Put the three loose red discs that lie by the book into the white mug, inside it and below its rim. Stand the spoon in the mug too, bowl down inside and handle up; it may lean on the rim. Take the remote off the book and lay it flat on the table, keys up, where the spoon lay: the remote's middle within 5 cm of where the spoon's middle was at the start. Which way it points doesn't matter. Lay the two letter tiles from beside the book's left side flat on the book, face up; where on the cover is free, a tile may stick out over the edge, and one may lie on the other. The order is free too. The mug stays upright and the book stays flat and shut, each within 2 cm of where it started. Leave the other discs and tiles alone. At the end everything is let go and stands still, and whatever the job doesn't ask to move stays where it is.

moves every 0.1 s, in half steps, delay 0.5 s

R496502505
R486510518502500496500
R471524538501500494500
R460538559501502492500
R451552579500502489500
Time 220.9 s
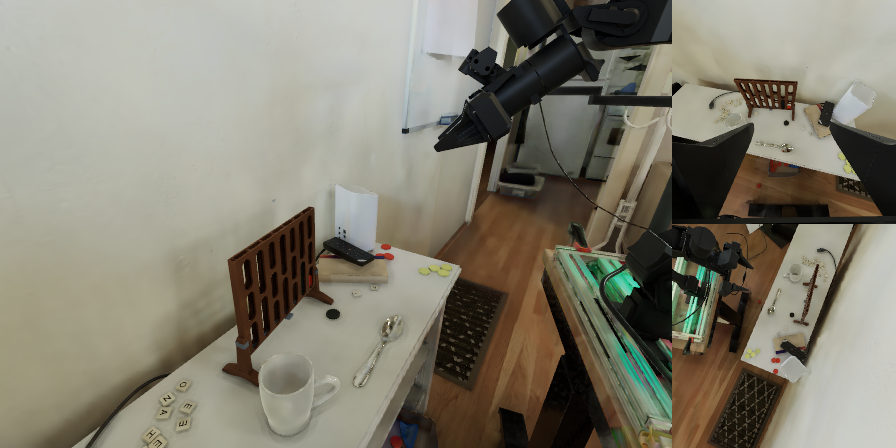C524 R543525382428564526535502594087

R449570598500502485500
R453586615500500485500
R460604629497500486500
R473620639496500485500
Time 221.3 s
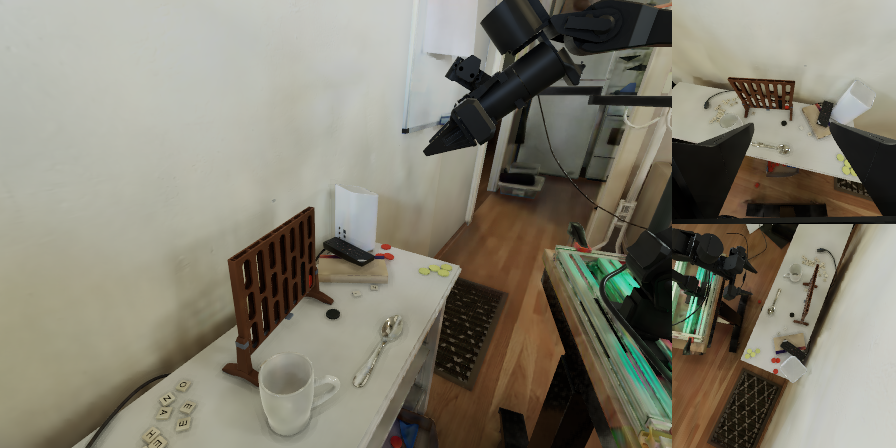C524 R539528388430566527536501593087

R487636642496502485500
R505646641497502488500
R523654634493500491500
R539654623492500492500
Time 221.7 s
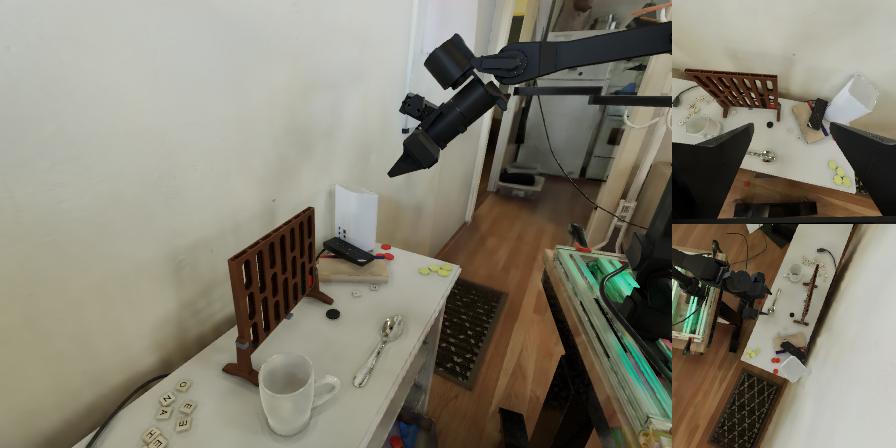C524 R529543408437573527537497593087

R546650607494500493500
R553642590494502493500
R553628568495500496500
R550606552496500498500
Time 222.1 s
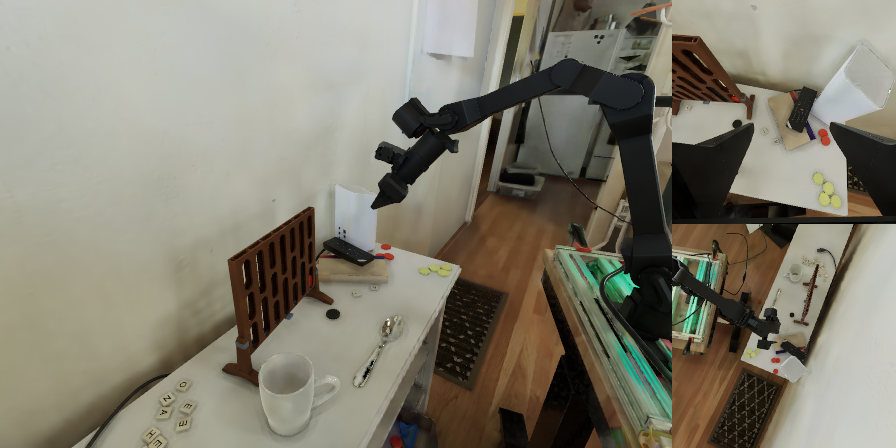C524 R528572436444579525538497592087

R539578536496500498500
R524546521
R508516508
hold
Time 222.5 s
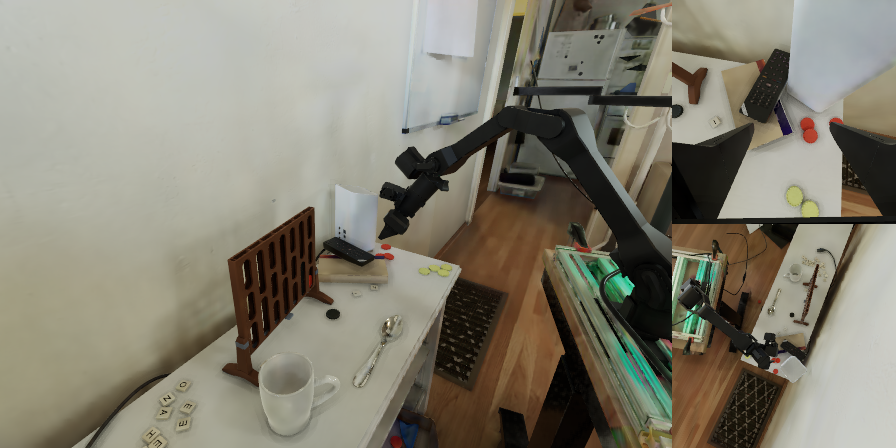C524 R538601457448583522539500592087

hold
hold
hold
R499502502500500500460
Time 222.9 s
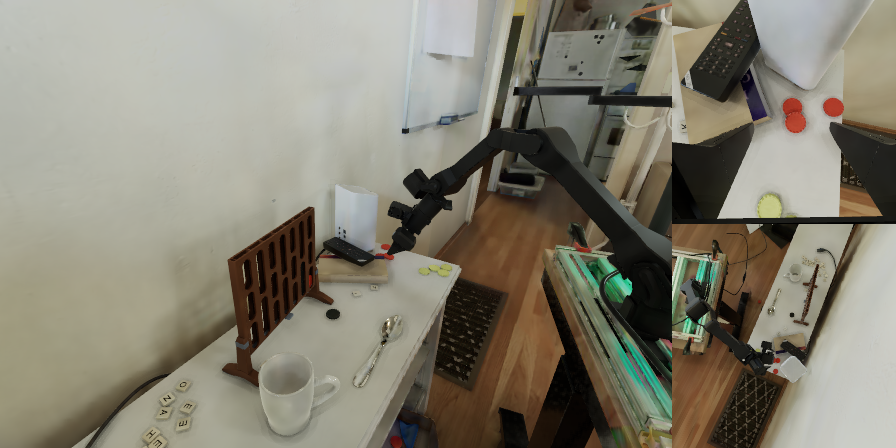C524 R545615463449584520539501592087

R498506504500500500460
R498510504500500500475
R498510504
R498508504500500500510
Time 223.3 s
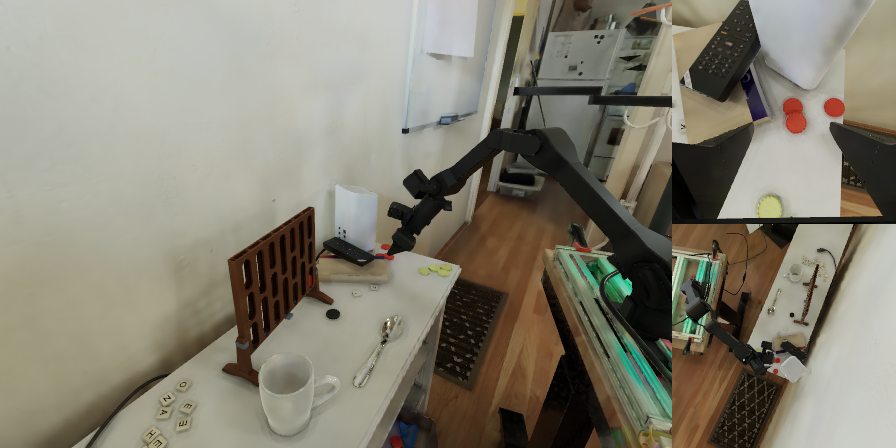C524 R544615463449584520539501592087

R498508504
R498510504
R498510504
R496508505
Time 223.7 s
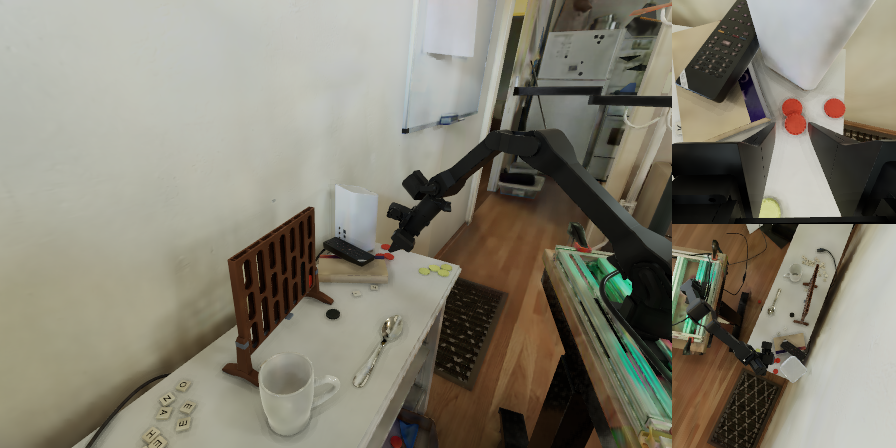C524 R544616464449584520539501592043

R497504501
R499506502
R499508502
R498510504
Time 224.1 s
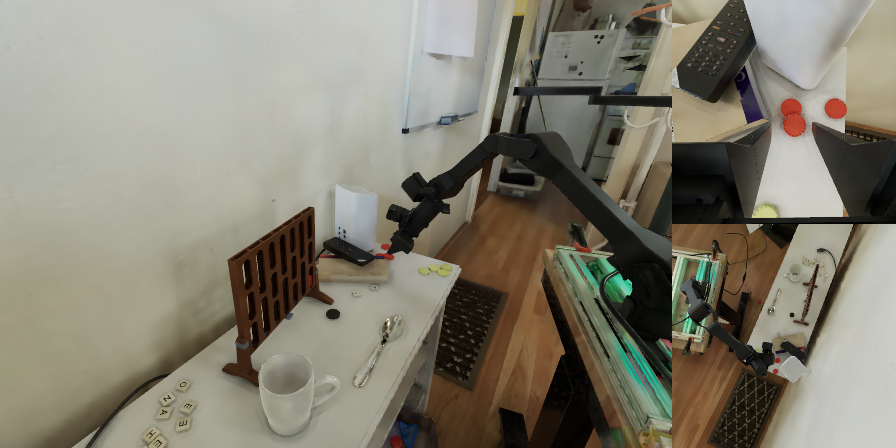C524 R544618464449584520539501592045

R499510502
R499510502
R498510504
R498510504
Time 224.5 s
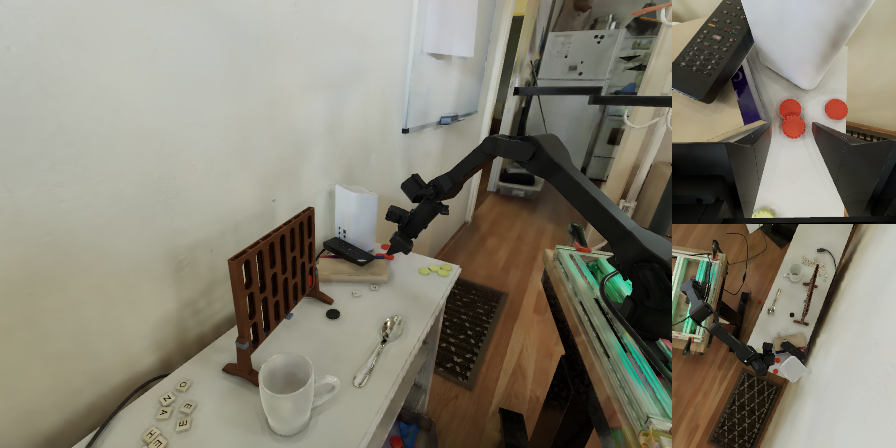C524 R543619465449584520539501592045

R498510504
R497508501
R499508502
R499508502
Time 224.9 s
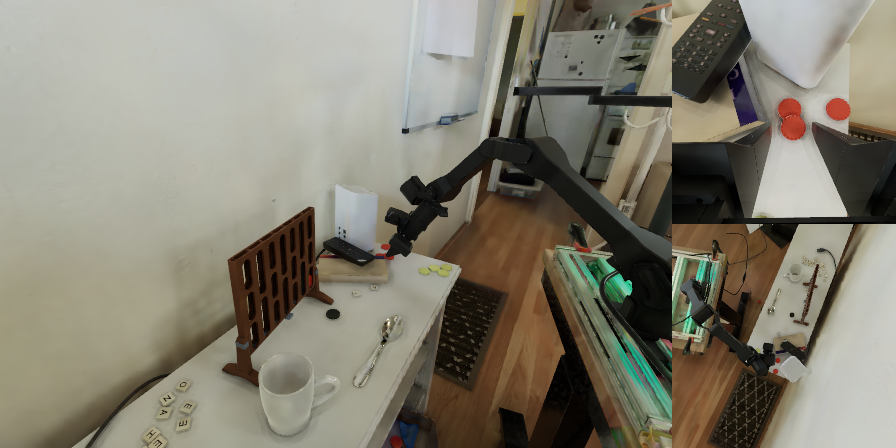C524 R543621466449584520539501592045

R499510502
R500508500
R500508500
R500508500
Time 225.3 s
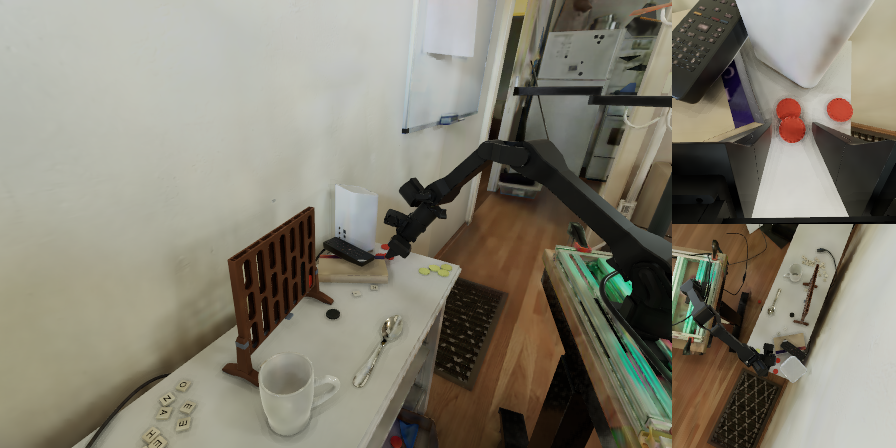C524 R543622466449584520539501592045

R501508498
R501508498
R501510498
R500510500
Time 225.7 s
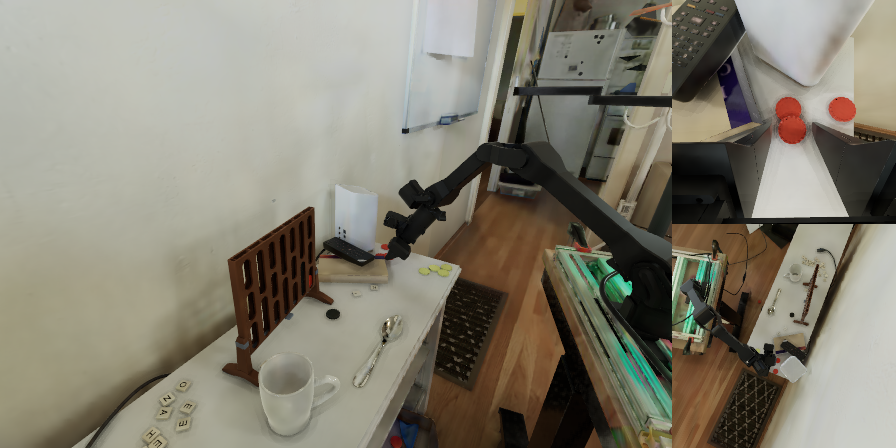C524 R543624466449584520539501592045

R500500500
R500500500
hold
hold
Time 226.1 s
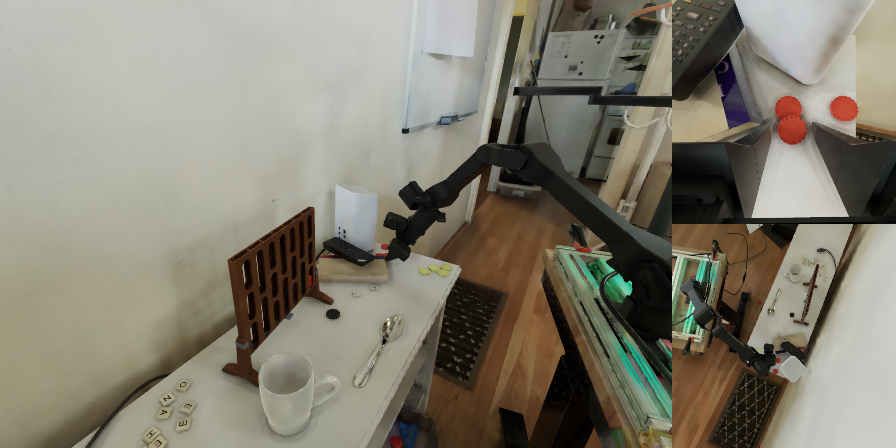C524 R543625466449583520539501592046

R501502498500500500476
R501500498500500500476
R501502498500500500489
R502500501500500500495
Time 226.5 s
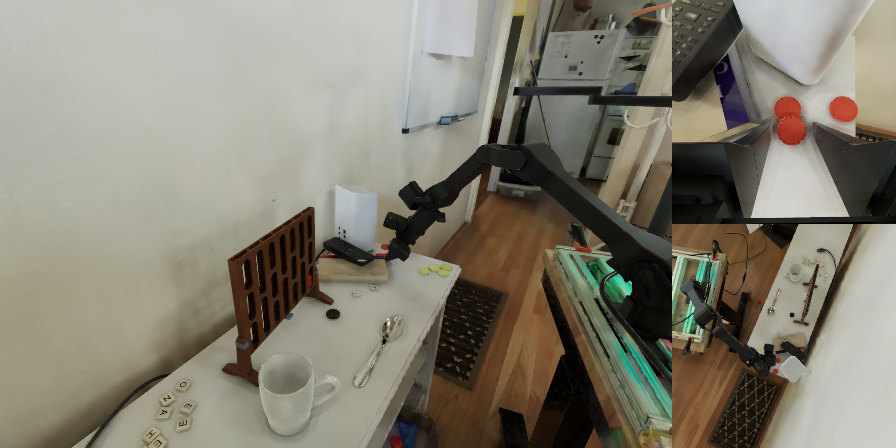C524 R543625467449583520539501592046

R502474496498502499495
R499448491499502497495
R497426466498506495505
R493418440496508494500
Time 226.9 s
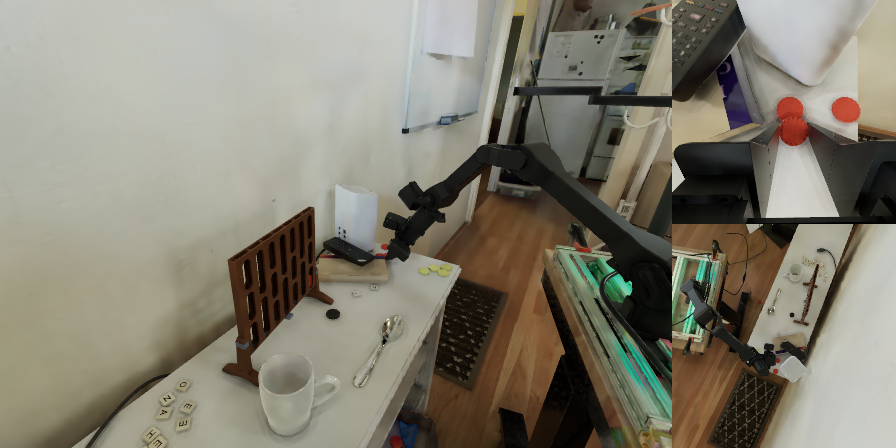C524 R542625466448583520538502592028

R491420424494510493500
R491424420496510494500
R492428416496510494500
R490430415494510493500
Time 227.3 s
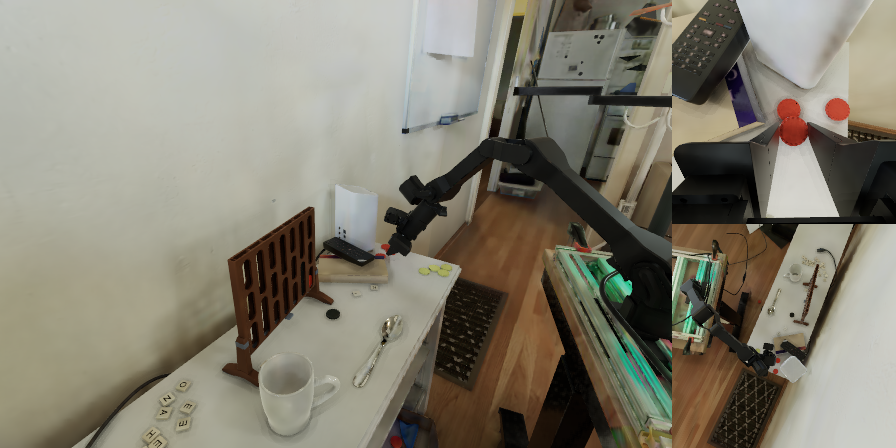C524 R543619465450584520540501592028

R490432415494510493500
R491434414494510493500
R493436410494508493500
R492436412496510494500
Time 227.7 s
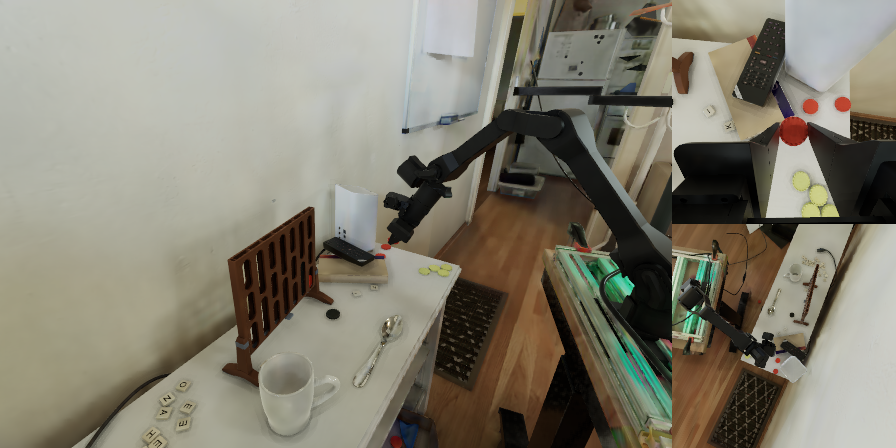C524 R541603451456587521546502589028

R494460447497506497500
R497486481
hold
hold
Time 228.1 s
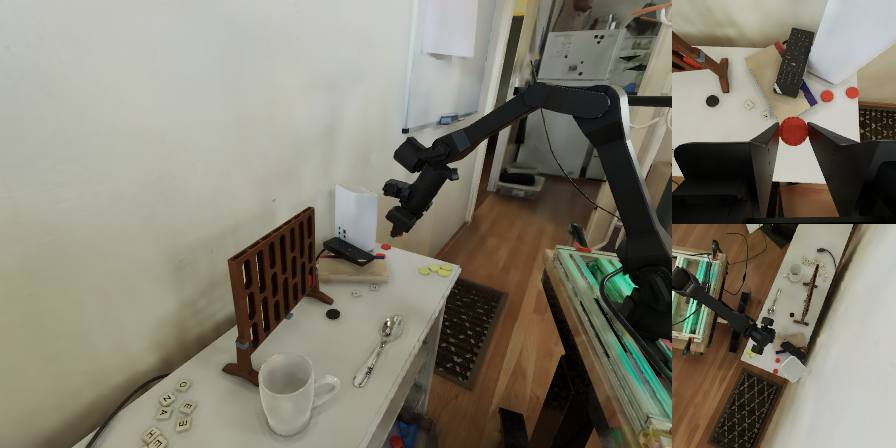C524 R540589433462590520552503586028

hold
hold
R489500495500496500500
R456502475500490500500
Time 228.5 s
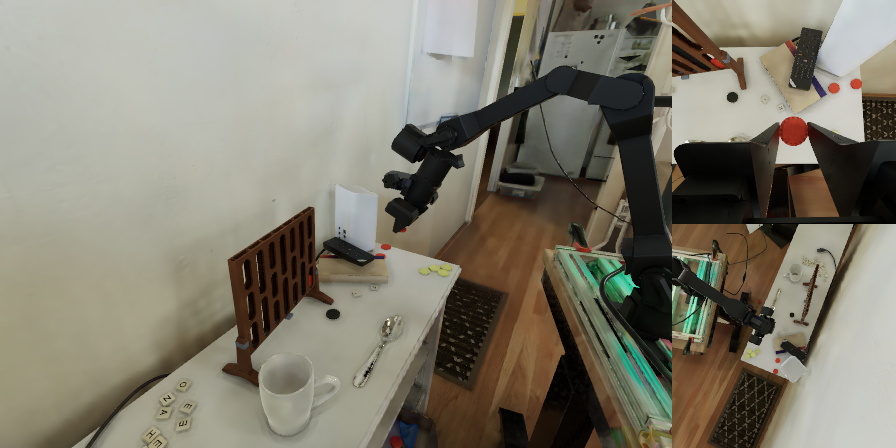C524 R539583425465592520555503583028

R416504447501480498500
R382510410499472497500
R359514377499466497500
R353520344499462497500
R359524316499458497500
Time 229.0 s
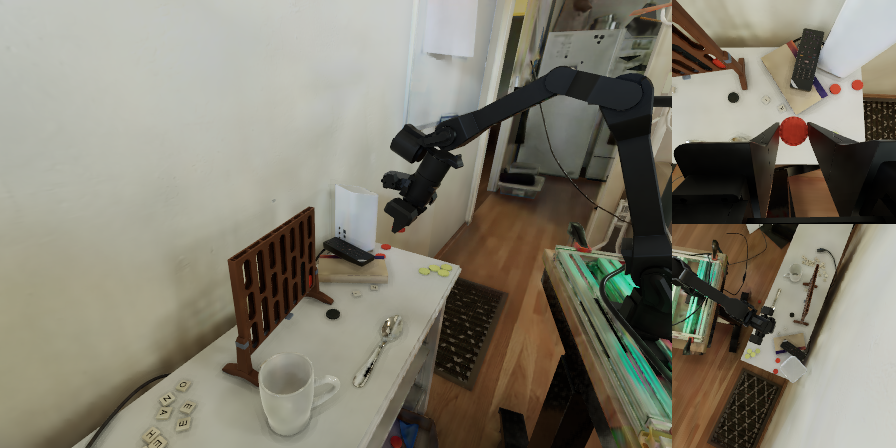C524 R537583424465592519554503584028

R376528297500458496500
R399530289502460496500
R427530295502464496500
R452528317501470498500
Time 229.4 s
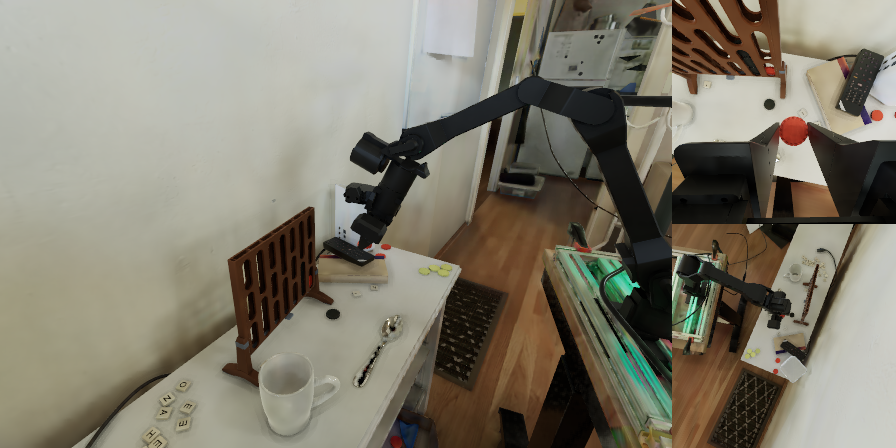C524 R513585403463592511535503594028

R473522358501476498500
R488516417501486498500
R494506467
R500500496
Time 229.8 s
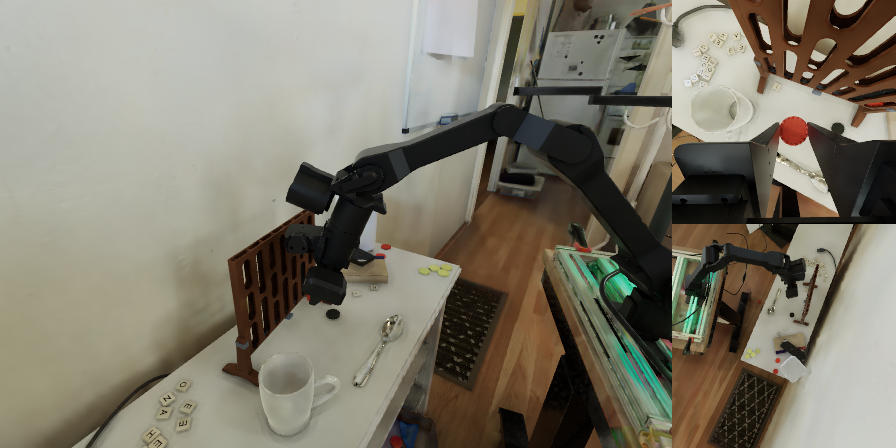C524 R490592362464593501506502600028

hold
hold
hold
hold
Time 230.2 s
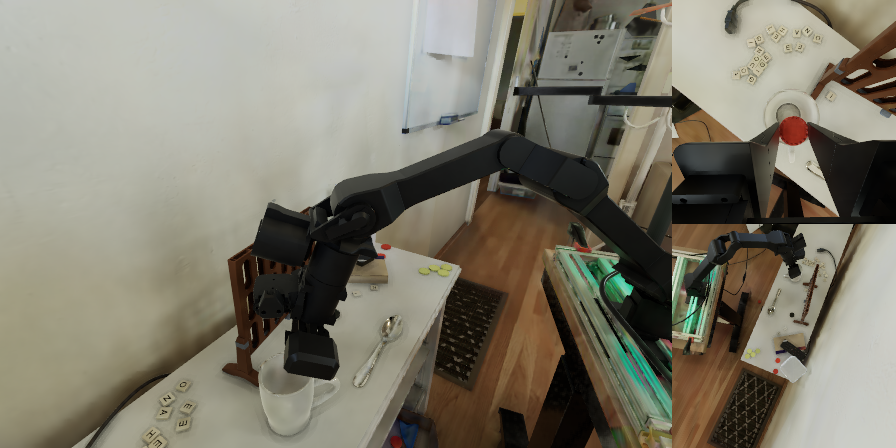C524 R485596337465594496492502600028

R491516501
R470550500
R459578500
R468572499
R485534500
R496506500
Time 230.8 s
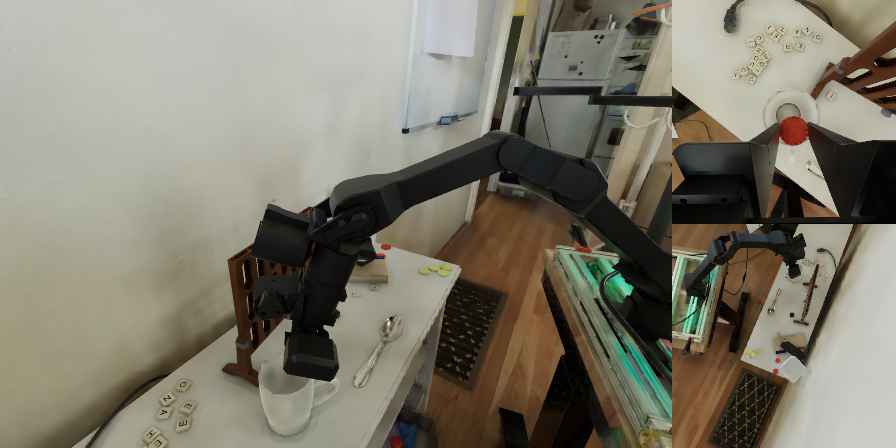C524 R485596337465594496492501600028

hold
hold
hold
hold
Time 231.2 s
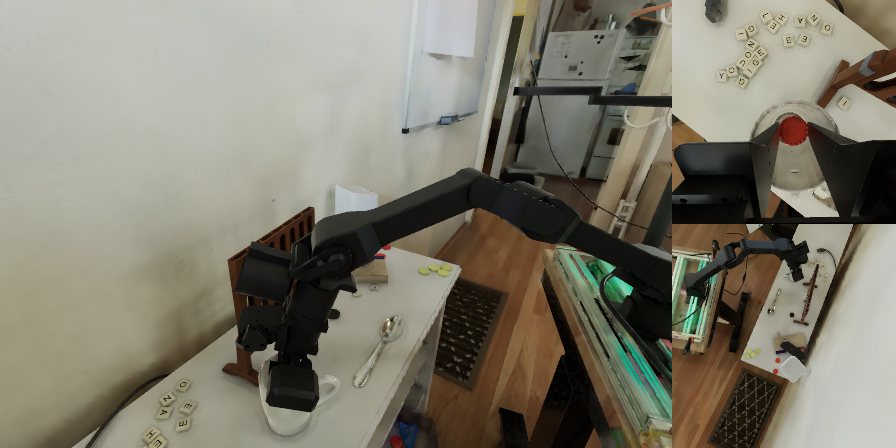C524 R479609337466594496492501600028

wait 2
R500500500500500500514
R501500498500500500510
R510478502500500500505
R519454502
R532430507498498506511
R545420513498496510510
R558426527496492516500
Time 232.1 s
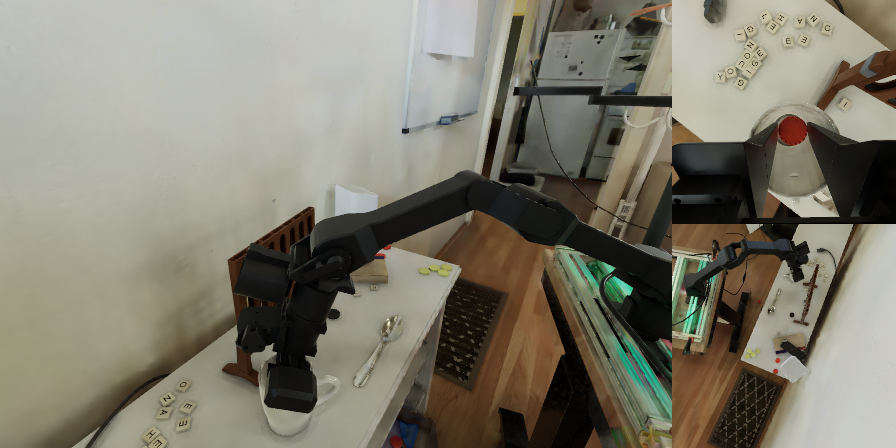C524 R479609337466594496492501600037

R564430534495490517500
R569438538494488519500
R570438539494490519500
R542462520497494512500
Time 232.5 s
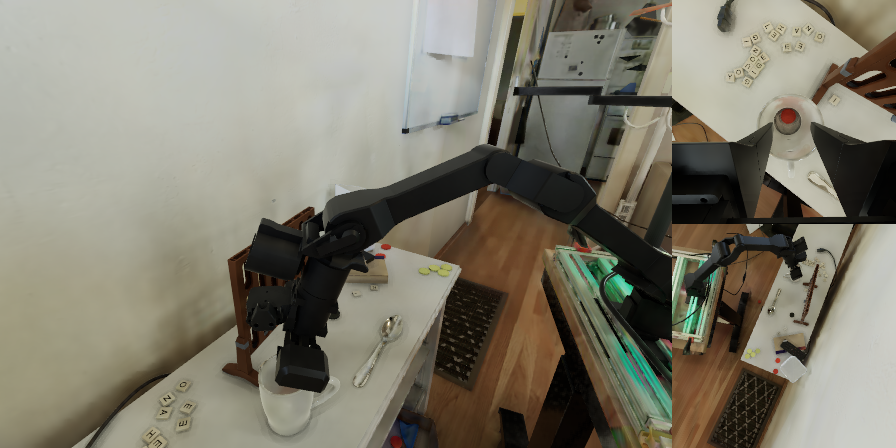C524 R483599338463593495492502600045

R513488505
hold
hold
hold
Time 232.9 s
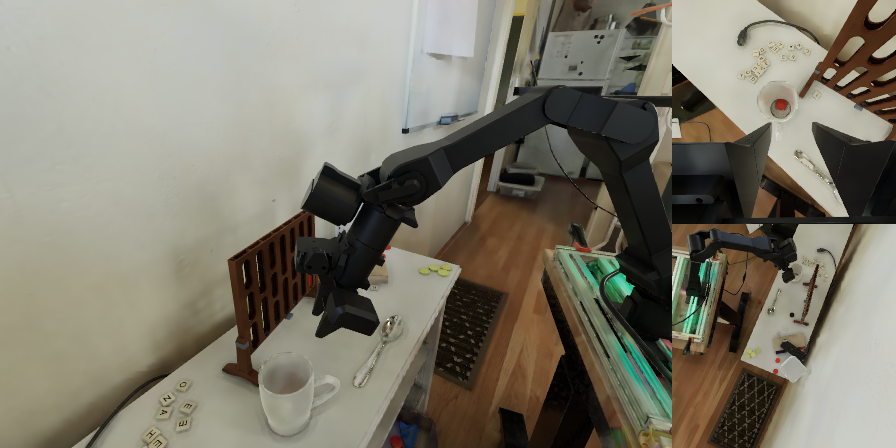C524 R496584345453587489485504599046

hold
R499504508
R493510536499506502500
R488516575498512504500
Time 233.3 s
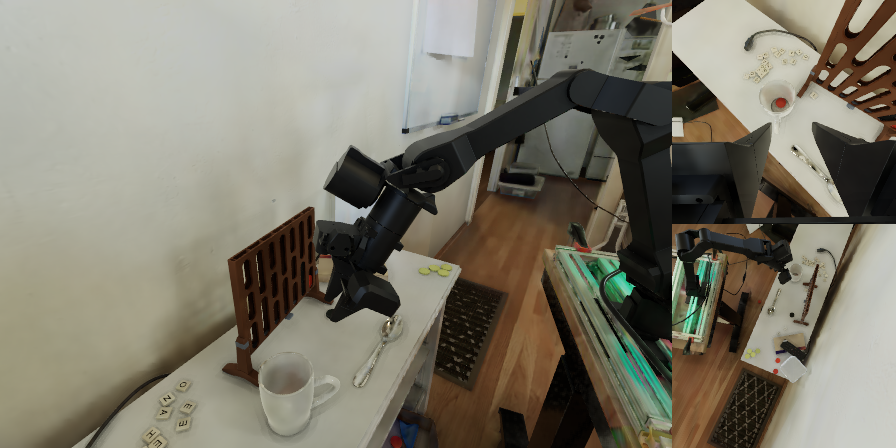C524 R499581347450585487483504598046

R486524614497520507500
R491532644498524510500
R502540673500528511500
R519544695500530511500
R538546712501534513500
R559546719503536514500
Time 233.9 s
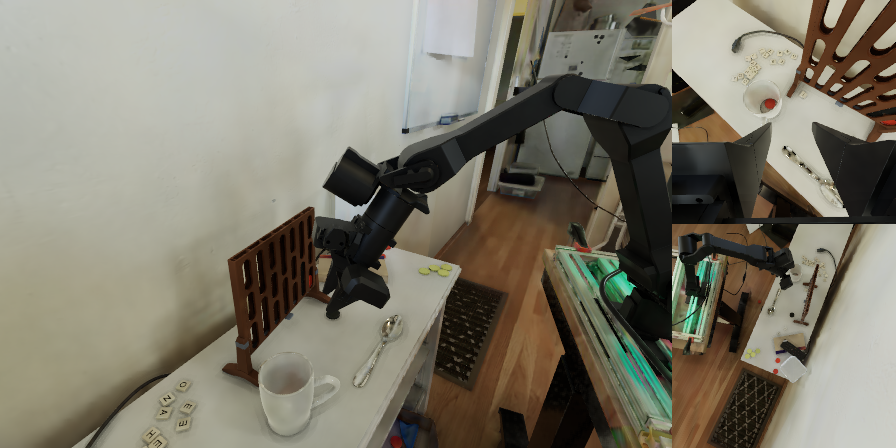C524 R497583357447584490489505599046

R584550716503536512500
R607548709505536513500
R622544693507536514500
R630544670508534512500
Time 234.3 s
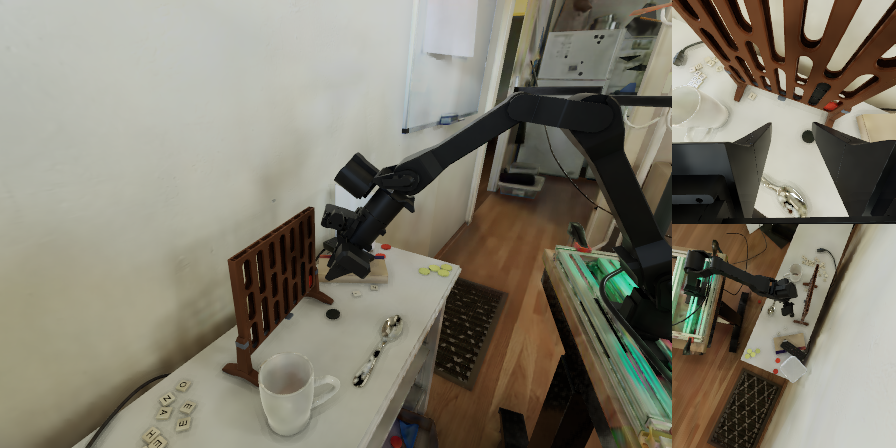C524 R499591393440580501509505599046

R632538645507530509500
R624532618508524508500
R609526590507520505500
R582518563505516504500
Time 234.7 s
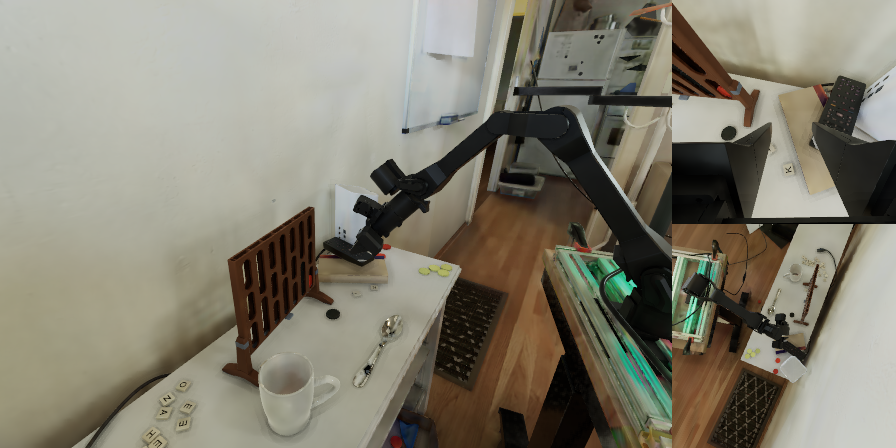C524 R517601437435574520534505594046

R550512535503510503500
R519506512
hold
hold
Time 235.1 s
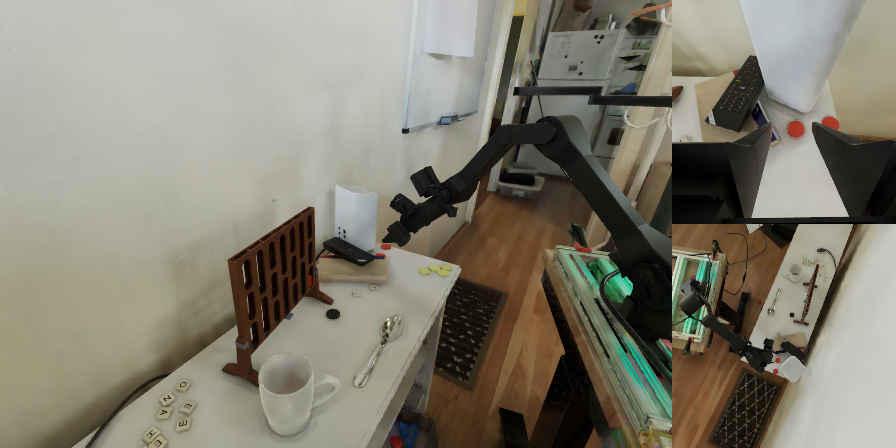C524 R542608465437568536552503585046

hold
hold
hold
R494506508
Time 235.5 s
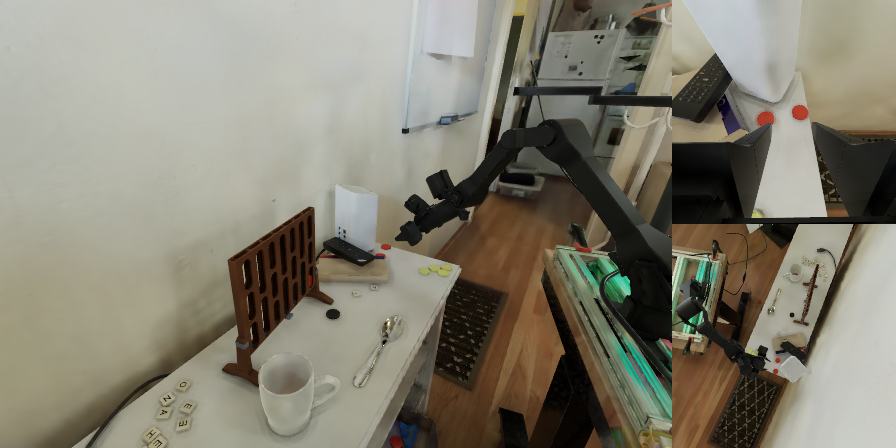C524 R551610471438566541557502582046

R488510517
R484512522
R486514522
R486512522
R486514522
R487512516
R490514518
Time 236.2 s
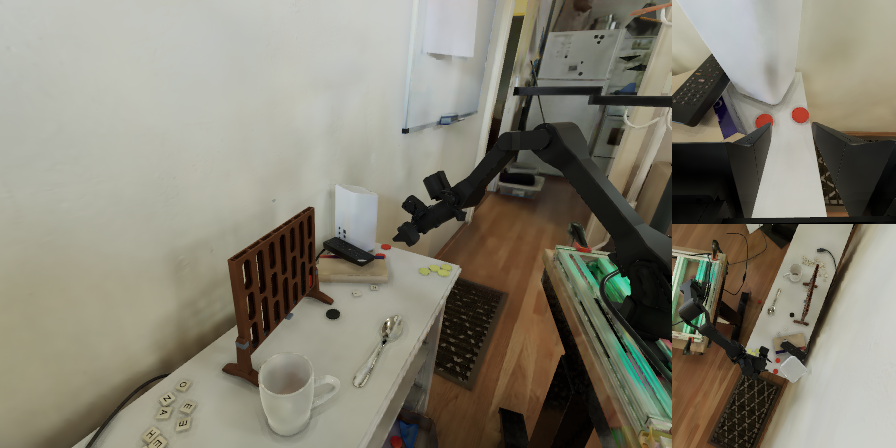C524 R549611473437566541557502582046

R490518518
R488518519
R487518521
R487518521
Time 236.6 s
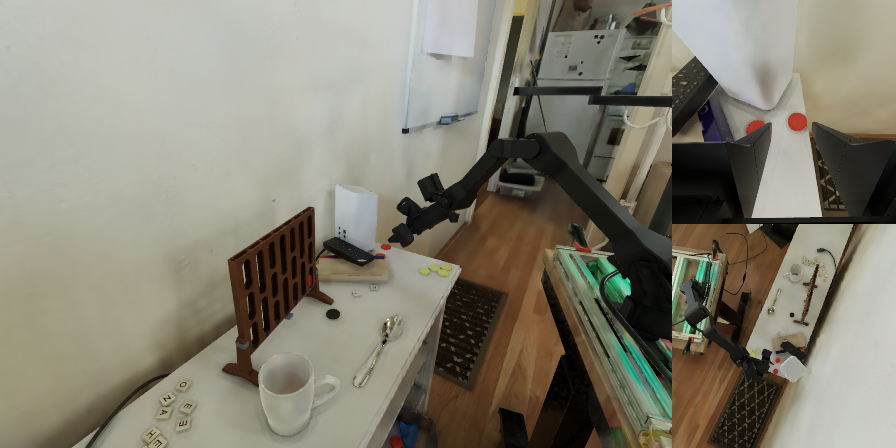C524 R547614478437566541556502583046

R495514513
R497516507
R498522506
R496530505
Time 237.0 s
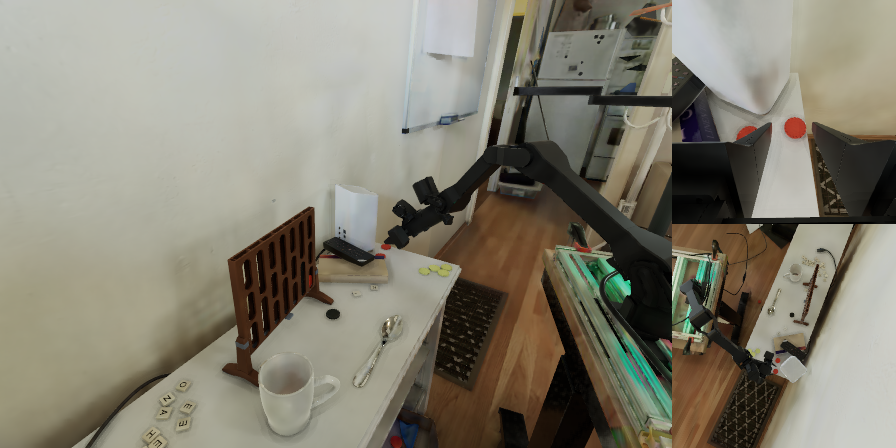C524 R544618481437566541556502583046

R497522503
R497508501500500500477
R500500500500500500500
R500500500500500500511
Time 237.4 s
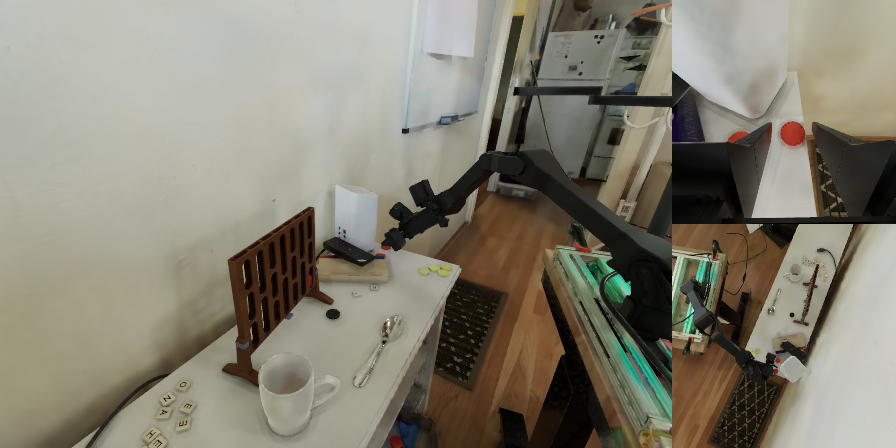C524 R543621483437566541556502583046

R497502497500500500518
R501504498500500500511
hold
hold
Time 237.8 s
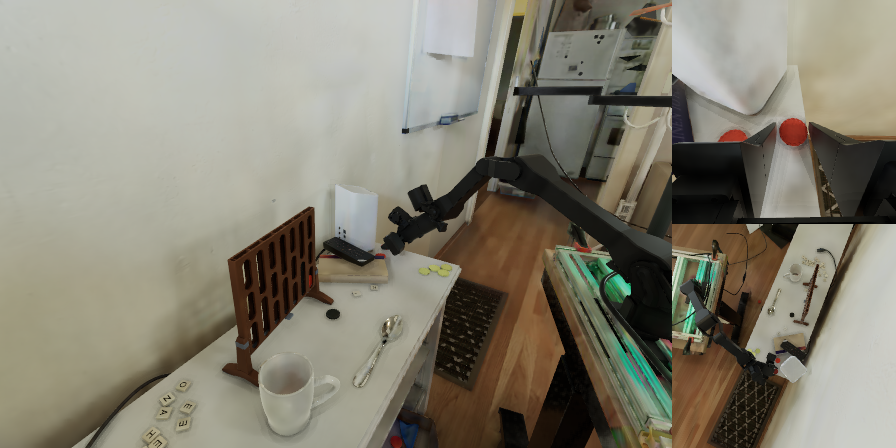C524 R543624484438566541557502582032

hold
hold
R500502500498500499477
R502502501498500499477
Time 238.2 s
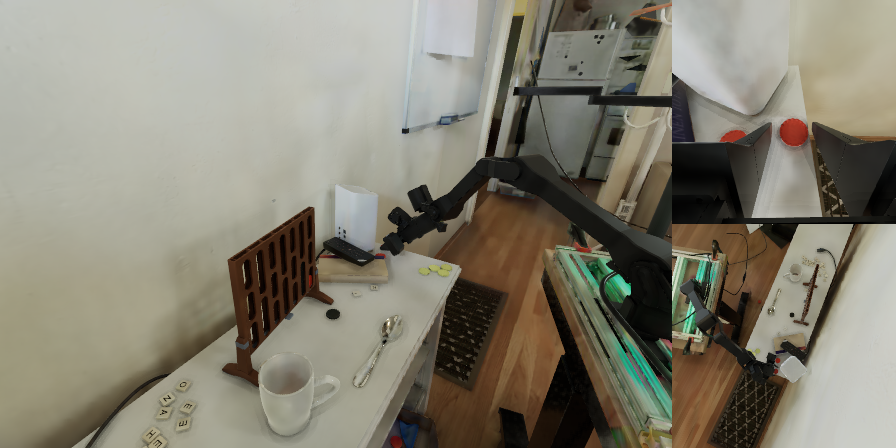C524 R542624484437566541556502583045

R502502501498500499488
R500502500500500500495
R501476494497500497495
R501450487496502494495
R499422467493504491505
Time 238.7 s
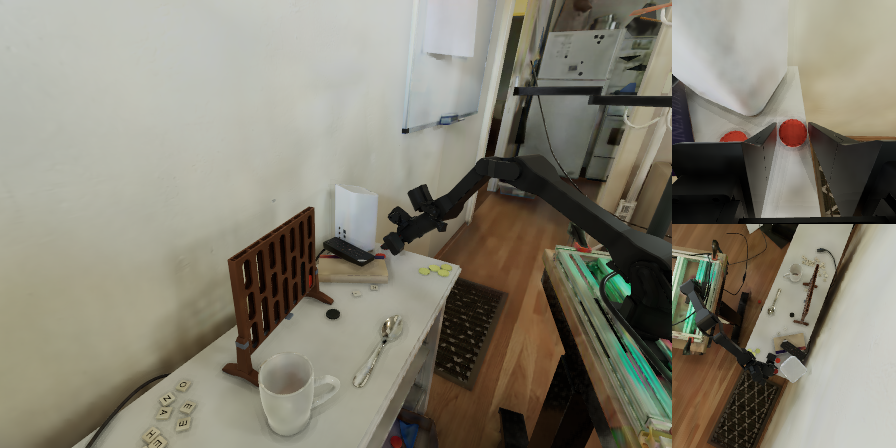C524 R542624484437566541556502582031

R493406445490504487500
R492408427487504486500
R493418419487504486500
R494422417488506486500
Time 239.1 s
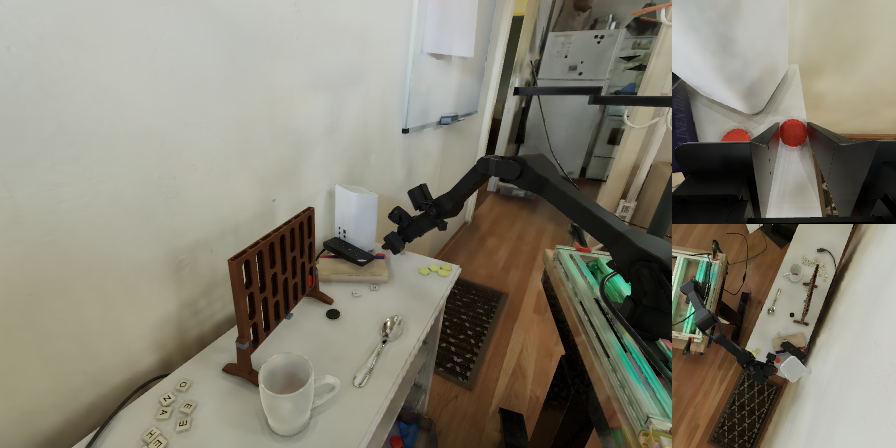C524 R543623483439568540557503582028

R491422414489506485500
R492424412489506485500
R494426413487506486500
R493428410487506486500
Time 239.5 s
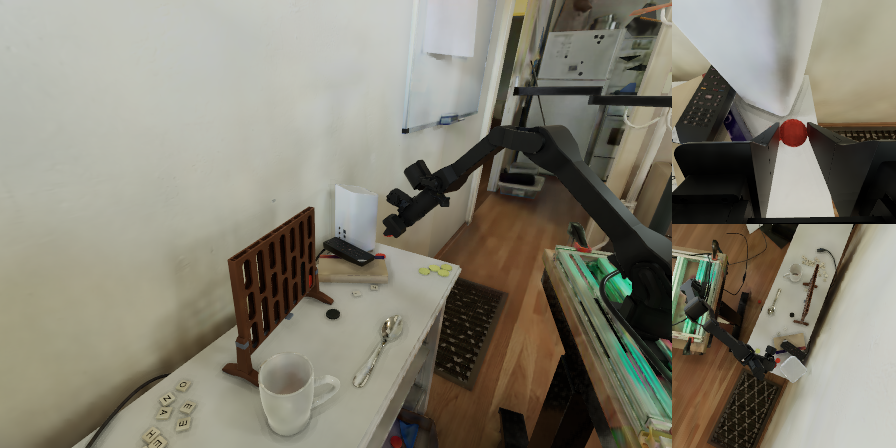C524 R542606471446576536559503581028

R491428409488504486500
R491428409488504486500
R492430407487506486500
R495454446493504491500
